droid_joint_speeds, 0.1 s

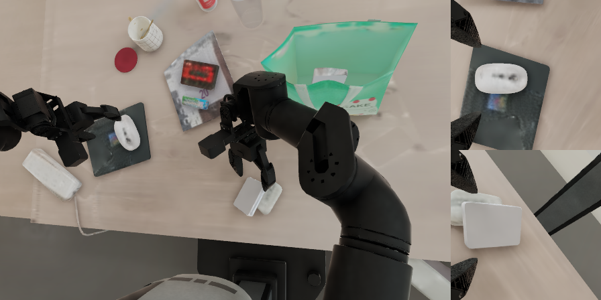R joints -80 -13 125 -63 -40 -15 85, 268 -62 40, -75 0 -66, 40 80 -45, 92. L joints -83 69 -97 -90 -18 -33 -68, 425 362 114, 0 0 -100, -50 87 0, 92. Camera 297 -200 851, 8 26 -96, 2 -96 -26

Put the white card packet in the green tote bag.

[0.11, 0.01, 0.02, 0.12, 0.06, -0.10, -0.03, 0.05, 0.00, 0.00, 0.00, 0.00, 0.00, 0.00, 0.00, 0.00]
